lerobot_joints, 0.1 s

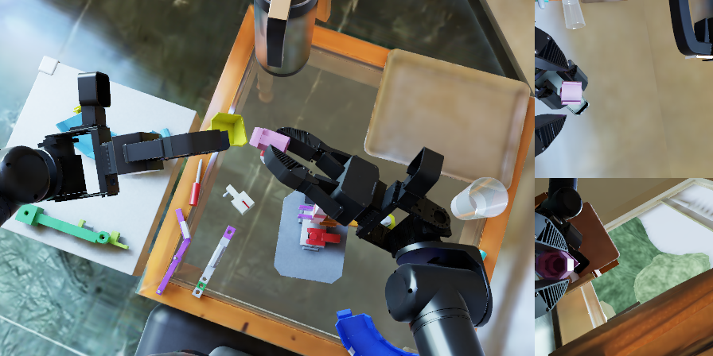R joints -8 -12 33 -63 -39 -10 66, 359 63 312, 19 97 18, 87 -8 -50, 29. L joints 3 36 -20 -74 78 35 -65, 344 142 305, 42 -89 18, -27 7 96, 47. Camera 172 16 1086, 18 6 -98, 31 -95 0
{"right_j1.pos": -8.2, "right_j2.pos": -11.6, "right_j3.pos": 33.4, "right_j4.pos": -62.5, "right_j5.pos": -39.0, "right_j6.pos": -9.9, "right_j7.pos": 65.5, "right_grip.pos": 30, "left_j1.pos": 2.7, "left_j2.pos": 35.8, "left_j3.pos": -20.2, "left_j4.pos": -73.6, "left_j5.pos": 77.7, "left_j6.pos": 34.8, "left_j7.pos": -64.9, "left_grip.pos": 50}

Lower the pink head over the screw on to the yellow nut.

{"right_j1.pos": -8.2, "right_j2.pos": -11.8, "right_j3.pos": 33.4, "right_j4.pos": -62.5, "right_j5.pos": -39.0, "right_j6.pos": -9.9, "right_j7.pos": 65.7, "right_grip.pos": 0, "left_j1.pos": 2.7, "left_j2.pos": 35.8, "left_j3.pos": -20.2, "left_j4.pos": -73.6, "left_j5.pos": 77.7, "left_j6.pos": 34.8, "left_j7.pos": -64.9, "left_grip.pos": 51}
